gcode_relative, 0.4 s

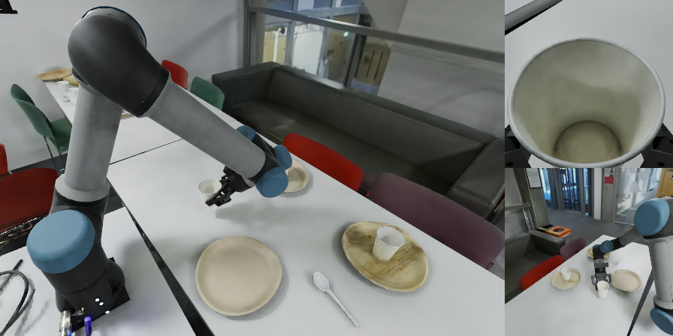R 406 94 98, -55 54 -64, 70 71 0, 65. Camera 87 -523 735, 49 63 -60, 80 -60 3

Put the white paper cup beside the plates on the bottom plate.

G91 G1 X-1.5 Y-5.7 Z1.6
